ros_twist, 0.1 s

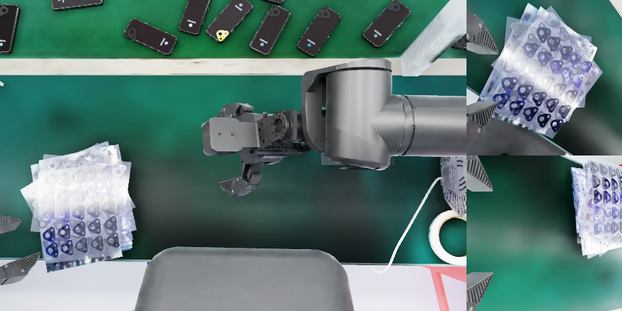R 284 43 68, -6 52 -85, 99 11 0, 103. L 122 391 90, 24 -38 -89, -80 -60 5, 65. Camera 146 -10 861, 17 3 -98, 1 -100 -3

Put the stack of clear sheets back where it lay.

right_twist: {linear: {x: -0.105, y: 0.236, z: -0.030}, angular: {x: 0.03, y: 0.02, z: 0.20}}
right_gripper: {position: 0.102}
left_twist: {linear: {x: 0.077, y: 0.090, z: -0.026}, angular: {x: -0.18, y: -0.16, z: -0.78}}
left_gripper: {position: 0.024}
